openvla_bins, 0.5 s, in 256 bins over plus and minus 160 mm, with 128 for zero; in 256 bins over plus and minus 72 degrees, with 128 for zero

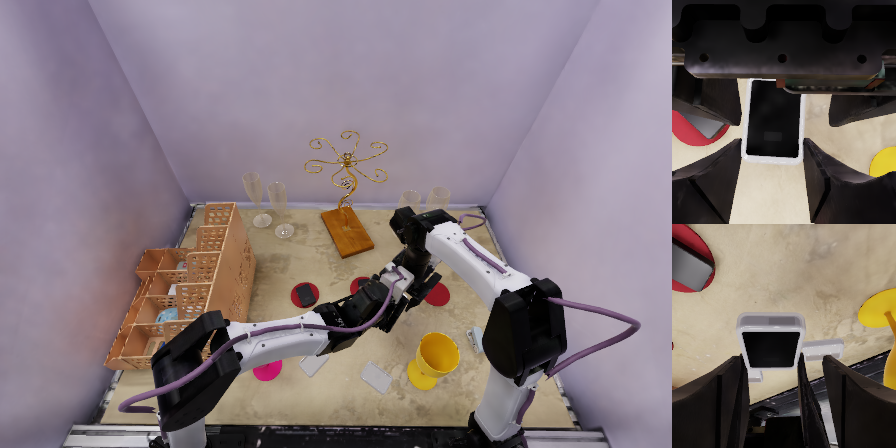R 161 188 755, 0 68 73, 71 52 -48, 67. L 131 209 754, 59 -12 80, 72 52 -45, 49. Camera 814, 0 -67 -74

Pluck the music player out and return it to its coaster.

125 130 133 130 130 130 194 128 128 128 128 128 127 108
